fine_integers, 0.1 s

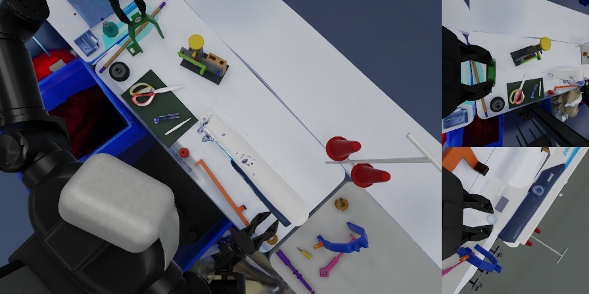R 264 -354 79, 100 -3 1, -3 -85 52, 33. L 417 501 187, -7 -46 -88, -99 15 0, 45. Camera 263 -78 1104, 5 5 -100, 71 -70 0
26443,-35443,7911,19025,4985,18977,3326,41707,50127,18708,17821,-20795,4450,4502

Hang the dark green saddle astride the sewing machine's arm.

26443,-35444,7911,19025,4984,18977,0,41763,50066,18660,17719,-20868,4437,0
